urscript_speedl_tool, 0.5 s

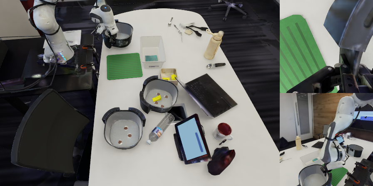R -223 1002 1202, 4 99 15, 26 -16 95, 6. Camera 1120, 0 83 55, 100 0 0

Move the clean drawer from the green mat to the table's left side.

speedl(in_tool([0.032, 0.106, 0.016, -0.01, 0.01, -0.03]), a=5)
rq_move(255)
